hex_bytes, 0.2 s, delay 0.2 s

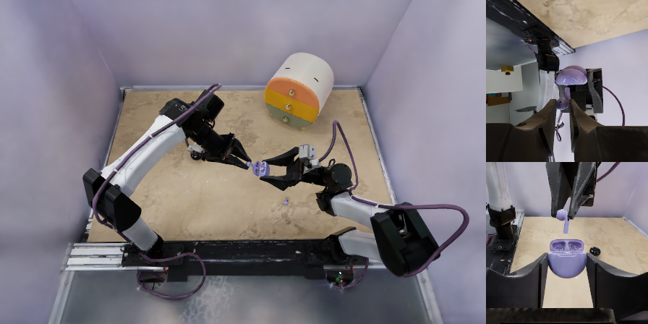R 69 705 369, -97 -21 12, 14 -9 99, 49. L 3 671 373, 60 79 -16, 38 -11 92, 17. Camera 950, 0 87 49, 100 0 0

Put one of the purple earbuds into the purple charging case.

800800800800800800EF57FA8017FA81380A804FFF
